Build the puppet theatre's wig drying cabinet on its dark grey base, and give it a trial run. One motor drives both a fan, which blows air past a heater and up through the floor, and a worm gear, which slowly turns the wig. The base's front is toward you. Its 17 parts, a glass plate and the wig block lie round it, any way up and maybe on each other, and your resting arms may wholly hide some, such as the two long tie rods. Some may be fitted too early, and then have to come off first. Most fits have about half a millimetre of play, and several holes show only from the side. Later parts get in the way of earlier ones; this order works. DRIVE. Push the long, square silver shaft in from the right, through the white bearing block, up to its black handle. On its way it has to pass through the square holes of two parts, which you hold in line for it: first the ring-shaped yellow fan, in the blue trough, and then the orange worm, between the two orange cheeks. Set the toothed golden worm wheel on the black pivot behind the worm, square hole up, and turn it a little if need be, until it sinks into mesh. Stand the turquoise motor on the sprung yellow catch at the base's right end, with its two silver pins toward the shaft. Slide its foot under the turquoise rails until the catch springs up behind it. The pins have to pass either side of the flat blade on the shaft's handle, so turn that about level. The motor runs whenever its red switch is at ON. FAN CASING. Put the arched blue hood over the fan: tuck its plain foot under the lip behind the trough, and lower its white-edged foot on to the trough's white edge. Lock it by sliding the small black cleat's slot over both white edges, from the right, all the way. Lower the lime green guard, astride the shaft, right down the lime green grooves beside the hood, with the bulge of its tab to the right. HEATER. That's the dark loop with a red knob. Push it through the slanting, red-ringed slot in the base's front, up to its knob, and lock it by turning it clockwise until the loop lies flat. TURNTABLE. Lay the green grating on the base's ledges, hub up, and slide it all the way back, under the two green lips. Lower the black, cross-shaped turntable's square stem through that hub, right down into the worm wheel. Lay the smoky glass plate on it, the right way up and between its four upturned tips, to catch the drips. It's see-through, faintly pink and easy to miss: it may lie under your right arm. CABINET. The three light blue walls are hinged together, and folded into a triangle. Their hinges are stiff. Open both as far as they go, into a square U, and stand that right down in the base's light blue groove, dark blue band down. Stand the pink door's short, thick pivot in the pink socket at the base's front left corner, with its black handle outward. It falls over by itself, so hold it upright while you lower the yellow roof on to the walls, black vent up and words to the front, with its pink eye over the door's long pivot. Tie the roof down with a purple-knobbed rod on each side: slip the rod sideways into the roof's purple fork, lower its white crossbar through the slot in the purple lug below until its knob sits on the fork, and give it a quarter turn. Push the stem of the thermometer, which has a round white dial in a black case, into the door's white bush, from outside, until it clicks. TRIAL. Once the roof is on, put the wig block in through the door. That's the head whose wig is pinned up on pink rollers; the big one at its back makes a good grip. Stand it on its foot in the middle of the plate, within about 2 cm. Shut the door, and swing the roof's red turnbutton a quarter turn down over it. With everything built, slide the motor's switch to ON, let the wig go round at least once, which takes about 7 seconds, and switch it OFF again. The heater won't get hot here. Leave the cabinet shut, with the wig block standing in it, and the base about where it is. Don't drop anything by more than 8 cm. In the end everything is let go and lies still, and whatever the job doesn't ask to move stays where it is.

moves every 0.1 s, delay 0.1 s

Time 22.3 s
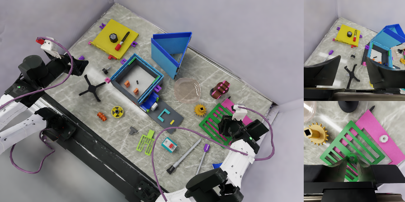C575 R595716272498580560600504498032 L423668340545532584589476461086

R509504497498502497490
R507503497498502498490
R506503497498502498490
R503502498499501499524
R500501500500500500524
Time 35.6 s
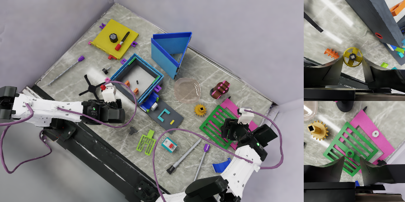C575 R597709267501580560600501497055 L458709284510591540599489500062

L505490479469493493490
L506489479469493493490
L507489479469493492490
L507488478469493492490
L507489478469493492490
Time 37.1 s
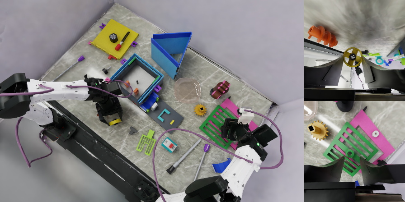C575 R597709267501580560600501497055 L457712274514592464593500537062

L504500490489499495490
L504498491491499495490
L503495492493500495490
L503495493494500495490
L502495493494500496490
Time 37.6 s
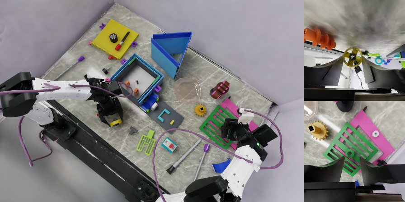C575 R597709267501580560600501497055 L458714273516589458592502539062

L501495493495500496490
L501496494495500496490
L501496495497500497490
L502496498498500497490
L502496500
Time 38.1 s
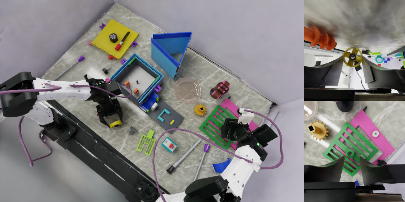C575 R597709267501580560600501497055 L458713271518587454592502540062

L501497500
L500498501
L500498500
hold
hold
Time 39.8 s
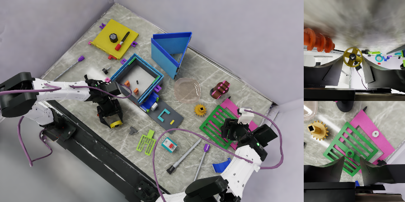C575 R597709267501580560600501497055 L458714271522586454592498540062

L500504501
L500504501
L499504501
L499504501
L499503501
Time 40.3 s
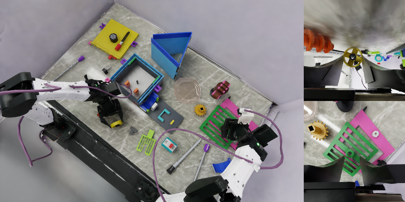C575 R597709267501580560600501497055 L459714271522586455592497540062

L499503500
L499502500
hold
hold
hold
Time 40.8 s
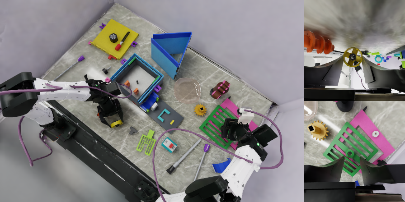C575 R597709267501580560600501497055 L459715271522587455591498540062

L500500500500500500519
L501499500500500500519
L500499500500500500517
hold
L499489503
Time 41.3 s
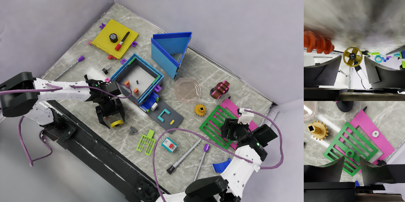C575 R597709267501580560600501497055 L459715271521587455591498540079

L498479506
L497471509
L498463511
L499468509502501497500
L498478505501502497500
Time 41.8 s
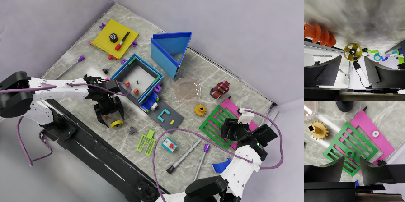C575 R597709267501580560600501497055 L458710273521587455591500542079

L497487501
L498491501
L500491502501502498500
L501490502501502497500
L501491502501502497500
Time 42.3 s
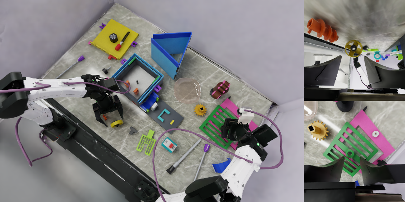C575 R597709267501580560600501497055 L457708273520587455591500541079

L502492502501501497500
L502495501
L501498500
hold
hold
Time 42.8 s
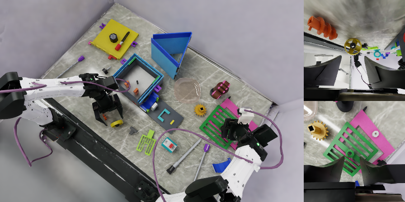C575 R597709267501580560600501497055 L457705274522587456592498540079

hold
L489493499501503500490
L477486499502507499490
L465480498505514498493
L457478496507519498500
L459485494508524500500
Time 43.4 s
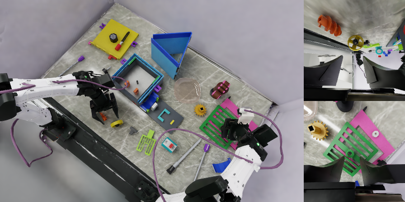C575 R597709267501580560600501497055 L453700275523587457594493534070

L463491494509526502500
L473496495509527502500
L479498497510528501500
L485499497511529499500
L488501497511529499500
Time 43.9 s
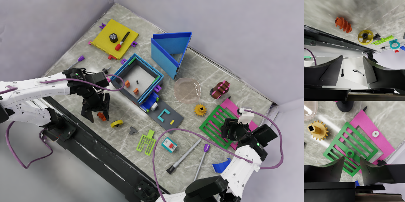C575 R597709267501580560600501497055 L444695274514591461599488506070

L491503497511529499500
L493505499511528500500
L495507499511528500500
L496508500511528501500
L499509501511528501500
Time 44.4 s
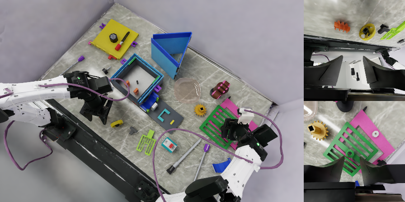C575 R597709267501580560600501497055 L442693272507595469594483471070

L501508502511528501500
L505508502512527500500
L508508502512527500500
L513507503512527500500
L517507504512527500500
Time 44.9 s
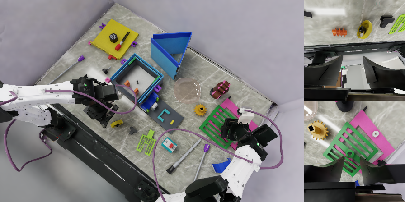C575 R597709267501580560600501497055 L444694271502598479579485441070

L521508504512527500500
L522508504511525500500
L518508504509520500500
L515508504508517500500
L512507504508514501500
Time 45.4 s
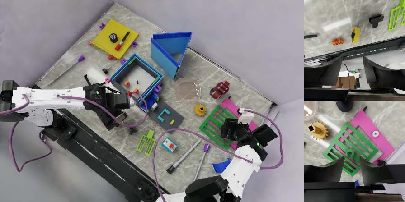C575 R597709267501580560600501497055 L453694271501599488559489420070

L512507503507513501500
L511507502506511501500
L507508502505508502500
L507508502505508502500
L508507502506508502500
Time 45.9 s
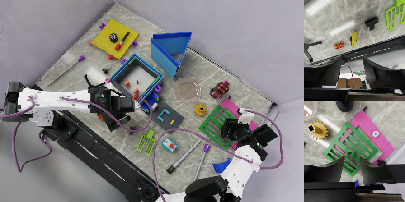C575 R597709267501580560600501497055 L457694272501600492548492413070

L509507501506509501500
L507507501505507501500
L504508501504505502500
L503508502503503502500
L502508502503502502500
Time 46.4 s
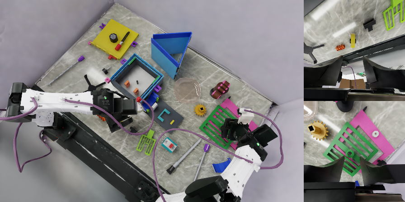C575 R597709267501580560600501497055 L459694272502600494542494410070

L501508501503502502500
L501507501503502502500
L501507501503501502500
L502505501
L502502501
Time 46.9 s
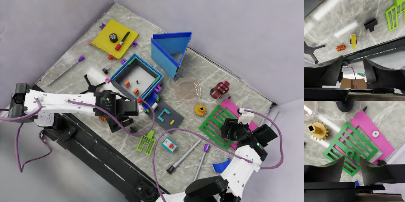C575 R597709267501580560600501497055 L459696272499600497541497409070

L502500501
L502499500
L502499499
hold
L501507498500500500470
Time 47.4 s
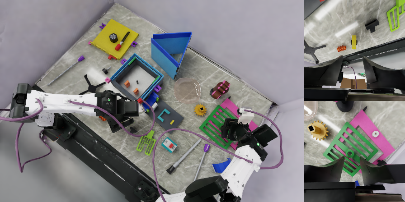C575 R597709267501580560600501497055 L459696272499600498540498409070

L500515498501500500470
L499523498501500501478
L497529498
L496525499
L497523500
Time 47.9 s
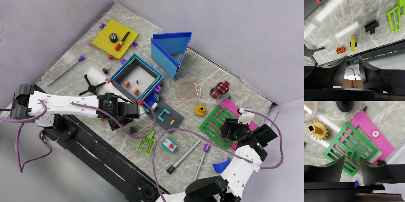C575 R597709267501580560600501497055 L460700272499600499539499408040

L499519500
L498519500
L496517499
L496516499
L495516499
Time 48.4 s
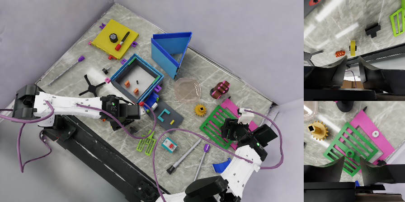C575 R597709267501580560600501497055 L460704272500600499539499408040

L495517500
L494518500
L494515500
L495512500
L495509500
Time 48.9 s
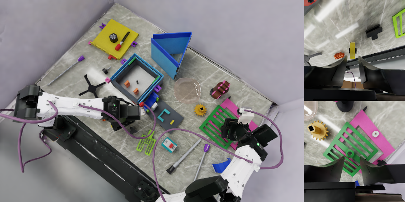C575 R597709267501580560600501497055 L461708272500600499539499408040

L494508500
L493508500
L493508500
L494507500
L497504500
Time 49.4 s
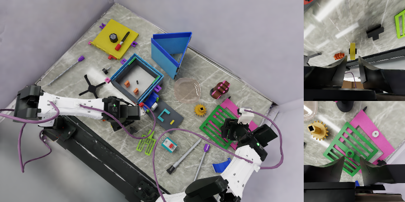C575 R597709267501580560600501497055 L460709272499600499539499408040

L499502500
hold
hold
L499499500501500500466
L500499500501500500466
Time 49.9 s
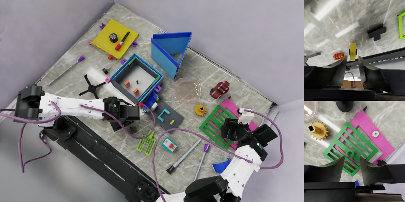C575 R597709267501580560600501497055 L459710271498600499540499408040

L500499500500500500477
L500499500500500500491
L500499500500500500491
L500499500500500500491
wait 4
L500487500
L501474501
L506453503501499498490
L511435506502498496490
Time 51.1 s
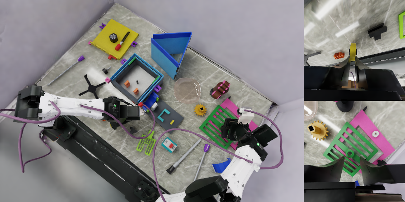C575 R597709267501580560600501497055 L459708272498600499540500409016

L517426511503495495490
L516424515504492495490
L519441520505490495490
L520462525506488496490
L522483528506486499490
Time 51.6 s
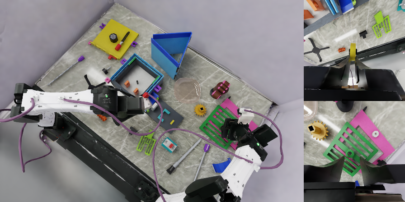C575 R597709267501580560600501497055 L471682275511599504545498411016

L527495529506486498490
L533496530507485495490
L535495530508486492490
L538494531508485490490
L540494532508485490490
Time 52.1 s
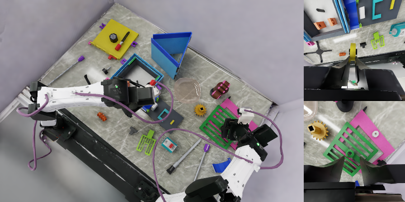C575 R597709267501580560600501497055 L482681284513598513559502419016

L539495530508486490490
L539497530508486490490
L534499529508487491490
L525498523506490492490
L518506520505492494490
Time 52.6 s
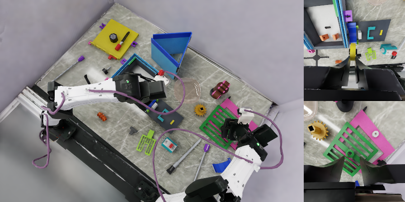C575 R597709267501580560600501497055 L496681292521595523570502429016

L514511516504494495490
L515515514504495494490
L513514512503496495490
L511511511502496495490
L511505511502497494490
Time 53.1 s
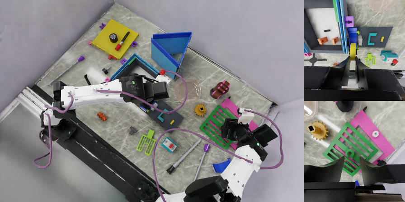C575 R597709267501580560600501497055 L498687294520594526573504432016

L509505510502498494490
L507505510502498495490
L507502509502498494490
L508497509503498493490
L508496509503498493490
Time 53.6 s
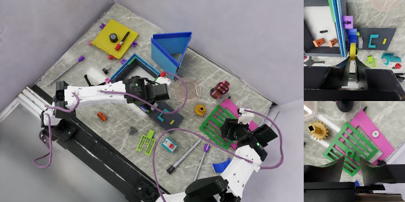C575 R597709267501580560600501497055 L499693295519595526574504433016

L508490509503498493490
L508486509502498493490
L507484508502498493490
L506484508502499493490
L506484508502499493490
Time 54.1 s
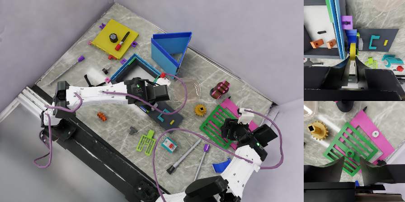C575 R597709267501580560600501497055 L499696295519594527574504433016

L506484508502499493490
L505484507502499494490
L503487505502499496490
L502493502
hold
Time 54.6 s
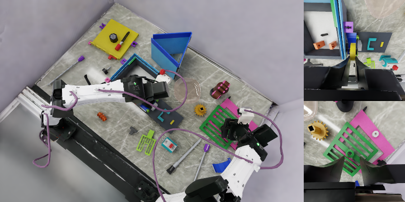C575 R597709267501580560600501497055 L501692297524593528575501434016

hold
hold
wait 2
R489500492500504500515
R479500484501507500515
R468499475501511500511
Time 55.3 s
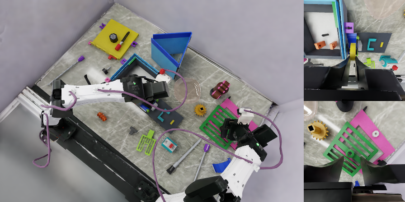C575 R596709266501580560600502496064 L501692297524593529575501434016

R467493474502513498500
R472489478504514495500 L499503500
R473491479504515495500 L499503500
R473495478503516496500 L499504500
R472497477503516497500 L499504500
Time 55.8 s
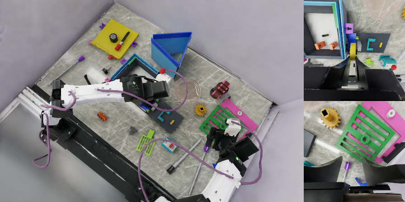C575 R581708256507580560599502485070 L501691297525592529575500434016

R483498485503513498500 L499503500
R483498484503513498500 L499503500
R481498482503513498500 L499503500
R471502475502515498500 L499503499
R478500481501512499500 L498503500
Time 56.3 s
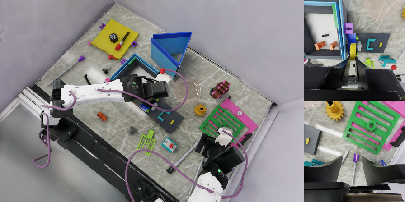C575 R569707247519578560595501470070 L501692297525592529575501434016

R481499483502512498500 L499502500
R480501481501513499500
R470505472501515500500
R477504479500512500500
R478503479500513500500
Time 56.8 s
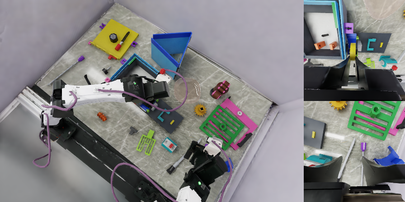C575 R558705239528576559591499458070 L501692297524593529575501434016

R475506476499514502500
R465511468498516503500
R473510473498513503500
R474510472498514504500
R472513469496516505500
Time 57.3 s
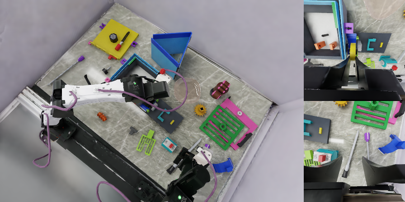C575 R548702233537571560586498449070 L501692297524593529575501434016

R464516463496517505500
R472513469496514504500
R476514468495516505500
R479517468493517506500
R476518467493516505500
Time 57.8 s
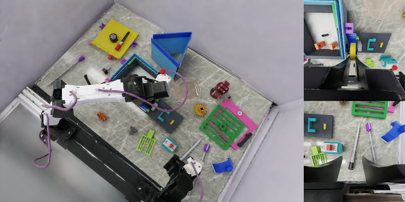C575 R537701226543569558580500440070 L501692297524593529575501434016

R480516469494515504500
R489515472493515503500
R494517473492515503500
R496514476493514501500
R497510480495512500500
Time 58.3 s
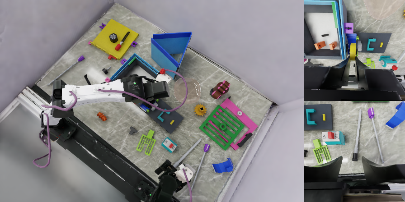C575 R528702221544571554575503434070 L501692297524593529575501434016

R499509482495511499500
R501508483495512499500
R502506484496511498500
R501504486497511498500
R504502488498510498500
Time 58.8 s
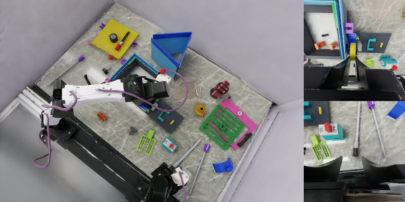C575 R524704217545573551573503432070 L501692297524593529575501434016

R507501490498509497500
R510500492498509497500
R510499494498507496500
R509499495498506497500
R509499495498506496500
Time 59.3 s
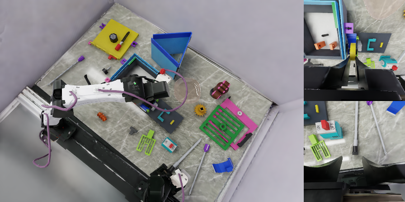C575 R523705215546574549570503429070 L501692297524593529575501434016

R507499496498505497500
R505499497498503498500
R503499498
hold
R500498501
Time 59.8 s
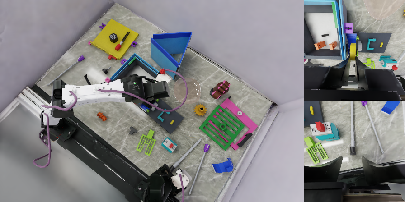C575 R525705214550574545567500426070 L501692297524593529575501434016

hold
hold
hold
hold
hold
R503507503500499500475
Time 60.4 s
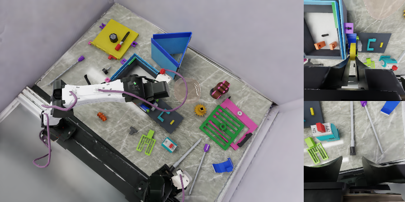C575 R525705214551573545566500425070 L501692297524593529575501434016

R506514506501499500475
R508521509501499500482
R506527512501497501500
R502522513502495502500
R501518514503495502500
